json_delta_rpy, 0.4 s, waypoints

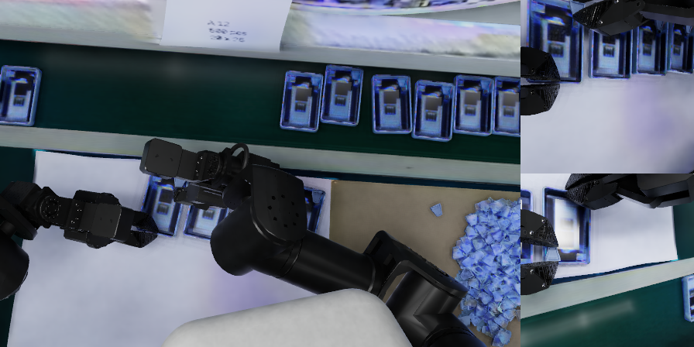R 318 171 41, 7 50 -86, 99 -13 0, 17. L 228 215 21, -7 -52 -85, -99 14 0, 2. Camera 185 18 953, 17 1 -98, 7 -100 0

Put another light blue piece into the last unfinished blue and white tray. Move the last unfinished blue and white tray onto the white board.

{"right": {"position": {"x": 1.8, "y": 2.1, "z": -6.0}, "rotation": {"roll": 0.0, "pitch": 0.1, "yaw": 0.0}, "grip": 0.13}, "left": {"position": {"x": 0.5, "y": 0.2, "z": -0.3}, "rotation": {"roll": -0.2, "pitch": 0.0, "yaw": 0.8}, "grip": 0.00}}
